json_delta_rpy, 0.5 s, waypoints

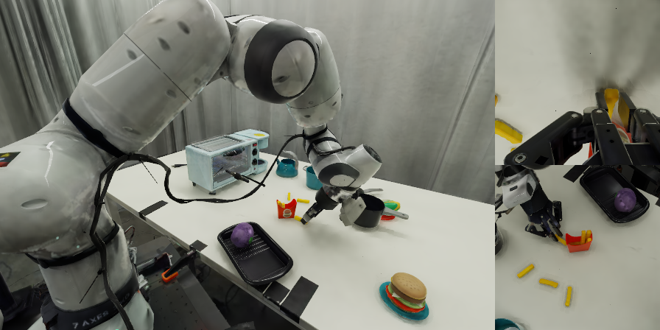R 623 39 17, -8 50 -86, -99 -16 0, 19. Camera 25 -382 513, 57 73 -37, 78 -62 -1

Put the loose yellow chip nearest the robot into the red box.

{"arm": {"position": {"x": 0.5, "y": -0.2, "z": 0.3}, "rotation": {"roll": -0.5, "pitch": 0.1, "yaw": 0.0}, "grip": 0.00}}
